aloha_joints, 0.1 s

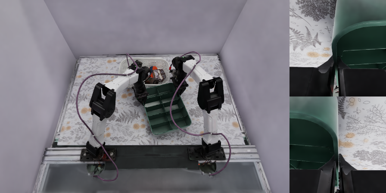R joints 17 124 106 -76 -6 2, 349 -176 78, -7 8 -99, 26 -96 -9, 2. L joints -35 122 102 -71 7 -49, 290 47 76, -8 -10 -99, 25 -97 8, 3. Camera -191 22 943, 52 1 -85, -1 -100 -2
[-0.608, 2.126, 1.789, -1.246, 0.123, -0.848, 0.03, 0.297, 2.163, 1.857, -1.319, -0.103, 0.035, 0.03]

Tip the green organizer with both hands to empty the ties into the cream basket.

[-0.636, 2.157, 1.753, -1.226, 0.161, -0.865, 0.00, 0.291, 2.193, 1.800, -1.356, -0.086, 0.037, 0.00]
